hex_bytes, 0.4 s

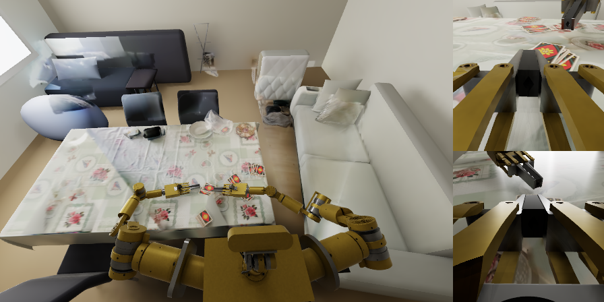R -88 1150 561, -92 34 20, 22 4 97, 0. L -222 1173 599, 93 21 29, 30 2 -96, 0. Camera 1201, -1 79 62, 100 1 0

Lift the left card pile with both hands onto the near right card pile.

7D481681F800800800FFF7FD7EE7FA800800800FFF
